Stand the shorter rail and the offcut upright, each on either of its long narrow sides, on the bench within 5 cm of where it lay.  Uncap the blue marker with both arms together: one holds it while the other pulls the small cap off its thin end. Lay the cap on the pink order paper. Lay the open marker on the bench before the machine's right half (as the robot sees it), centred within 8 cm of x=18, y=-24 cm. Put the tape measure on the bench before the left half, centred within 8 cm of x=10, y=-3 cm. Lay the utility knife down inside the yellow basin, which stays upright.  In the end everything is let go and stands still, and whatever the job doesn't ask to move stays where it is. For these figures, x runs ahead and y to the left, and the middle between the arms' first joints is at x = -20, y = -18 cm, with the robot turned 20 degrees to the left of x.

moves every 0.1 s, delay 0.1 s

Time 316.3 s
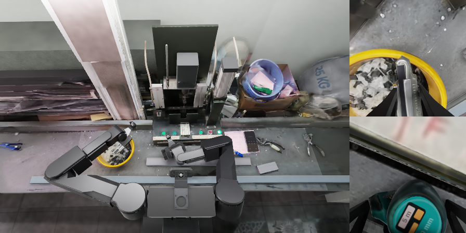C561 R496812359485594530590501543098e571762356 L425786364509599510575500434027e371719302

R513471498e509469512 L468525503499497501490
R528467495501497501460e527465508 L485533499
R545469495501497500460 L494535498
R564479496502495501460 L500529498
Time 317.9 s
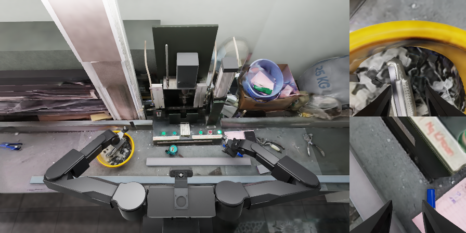C561 R580799359457587524554503584039e646723295 L413802365507599510577501437043e370722301

R533500514502501499500 L500491500
R517497509e501502494 L501479501
R510495507e501502494 L500469500
R503499500 L502460503503501499500
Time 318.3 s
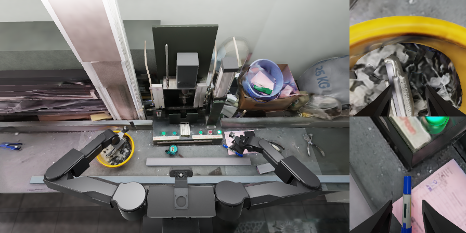C561 R590799364457586526553501585039e646722294 L413800364507600507577499437043e370721300

R502501497 L500460501503500499500
R502500498 L500470499
R502500498 L501479500
R502499499 L501488499
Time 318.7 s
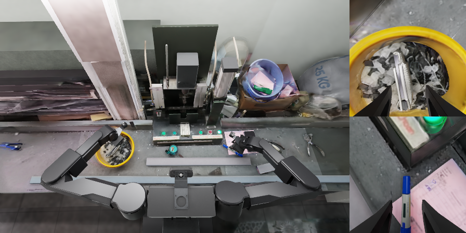C561 R590799364457586526553501585039e646723293 L414788365507599508577500436043e369718298

R502499499 L500492499
R502499499 L499494498
R502499499 L499494498
L499496499
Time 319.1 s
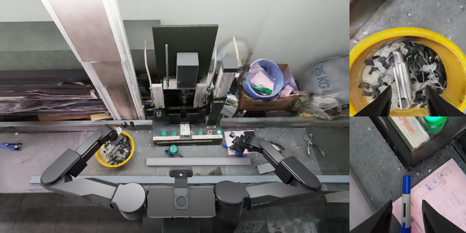C561 R590799364457586526553501585039e646723293 L414787365507599509577500436043e369718297

L500498499
hold
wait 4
R497505502
R494510503500499500500
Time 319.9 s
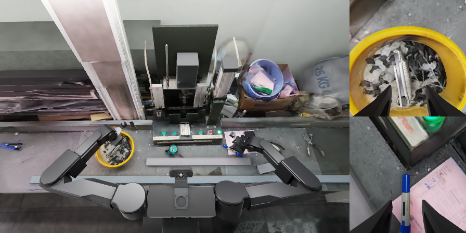C561 R591799364457587526554501584039e646723293 L414786364508599509577500436043e369717296

R485522507500497500500
R477531511500496501500
R475533509498496501500
R482530504498498501500
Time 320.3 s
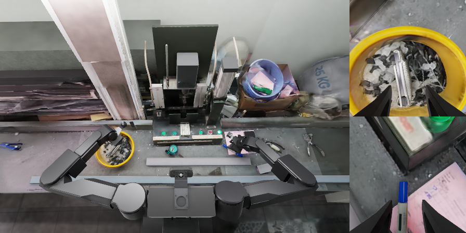C561 R585808367457587526550499586039e645727298 L414786364508599509577500436043e369717296

R493520503
R496515500
R496509500
R495506500
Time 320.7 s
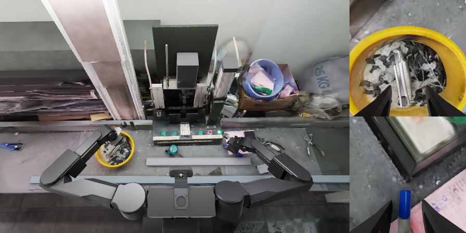C561 R585812367457587526551499586039e644730301 L414786364508599509577500436043e369717296

R494505500
R494505500
R494505500499498500462
R494505500499498500462
R495503501500499500477
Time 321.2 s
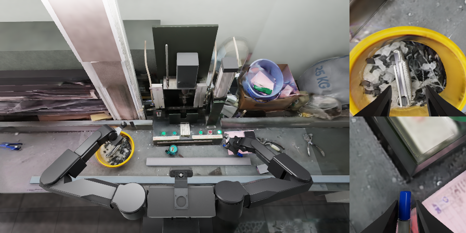C561 R584812367457587526551500586019e643730302 L414786364508599509577500436043e369717296

R497502501500500500486
R497502500499499500486
R498502500499499500486
R497501501 L506499499501500499500
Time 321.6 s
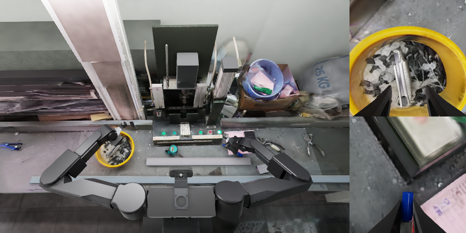C561 R584813367457587525550500586015e643731302 L414786364508599509577500436043e369717296

R497501501 L513498498
R497498500 L530495495502502497500
R497495500499500499490 L544493494504504494500
R498486500498500497490 L561491491505507492500
